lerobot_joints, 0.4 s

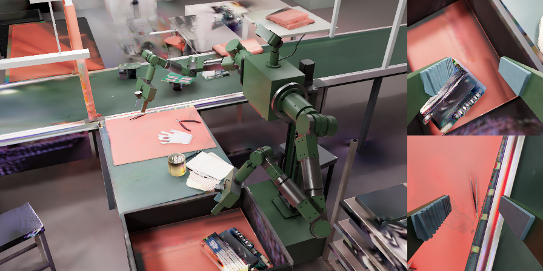R joints 143 -38 -113 -91 62 102 4, 526 -514 66, 37 8 -93, 22 -97 1, 70. L joints -107 -43 120 -147 -40 95 -31, 414 379 87, 45 -21 -87, -48 -88 -4, 70. Camera 863 1477 1233, -28 -78 -56, -94 34 0
{"right_j1.pos": 143.2, "right_j2.pos": -37.6, "right_j3.pos": -113.3, "right_j4.pos": -91.4, "right_j5.pos": 62.4, "right_j6.pos": 101.8, "right_j7.pos": 4.5, "right_grip.pos": 81, "left_j1.pos": -106.6, "left_j2.pos": -42.5, "left_j3.pos": 120.4, "left_j4.pos": -146.7, "left_j5.pos": -39.7, "left_j6.pos": 94.8, "left_j7.pos": -31.0, "left_grip.pos": 82}

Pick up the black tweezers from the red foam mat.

{"right_j1.pos": 143.0, "right_j2.pos": -37.5, "right_j3.pos": -113.2, "right_j4.pos": -91.3, "right_j5.pos": 62.5, "right_j6.pos": 101.5, "right_j7.pos": 3.9, "right_grip.pos": 29, "left_j1.pos": -128.1, "left_j2.pos": -57.9, "left_j3.pos": 136.3, "left_j4.pos": -138.8, "left_j5.pos": -44.7, "left_j6.pos": 111.7, "left_j7.pos": -44.2, "left_grip.pos": 31}
